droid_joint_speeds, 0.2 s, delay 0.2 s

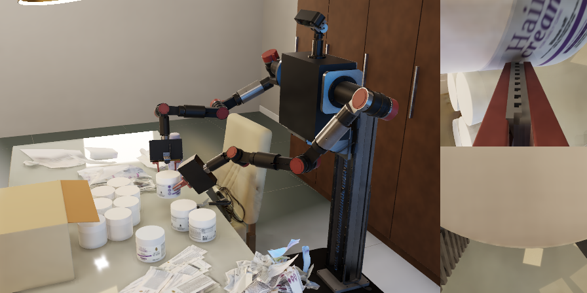R joints 153 -83 -93 -34 30 93 -83, 557 -234 116, 8 41 -91, 99 -15 2, 61. L joints -112 -118 149 -48 32 38 33, 548 -119 113, 67 -45 -59, -57 20 -80, 0. Camera 985 1617 941, -32 -88 -34, -94 34 0

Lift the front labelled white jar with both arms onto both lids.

[0.06, -0.09, 0.32, -0.14, -0.31, 0.23, -0.02, 0.17, 0.06, -0.12, -0.20, -0.26, -0.07, 0.24, 0.40, 1.00]
